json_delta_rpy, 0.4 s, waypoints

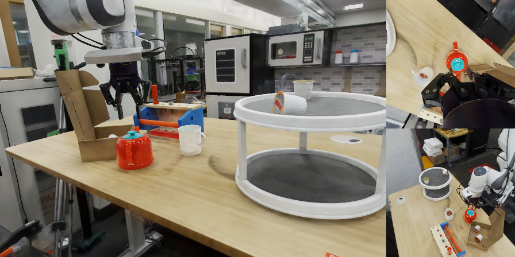R 478 97 148, 0 0 -100, -50 86 0, 48. Camera -15 -446 288, 80 54 -26, 54 -84 -6

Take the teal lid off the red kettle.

{"arm": {"position": {"x": 0.3, "y": 1.0, "z": -46.0}, "rotation": {"roll": 0.1, "pitch": -0.2, "yaw": 0.1}}}
